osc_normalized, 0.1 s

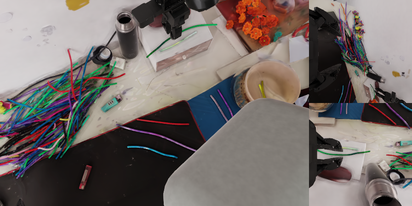R 538 -176 115, 0 1 -100, 99 14 0, 18. L 266 444 216, 74 -31 -60, -37 -93 1, 92. Camera 160 70 905, 23 -11 -97, -44 -90 0

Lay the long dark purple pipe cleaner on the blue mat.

[-0.027, 0.015, 0.027, 0.000, 0.000, 0.000, 0.61, 0.000, 0.000, 0.000, 0.000, 0.000, 0.000, -1.00]
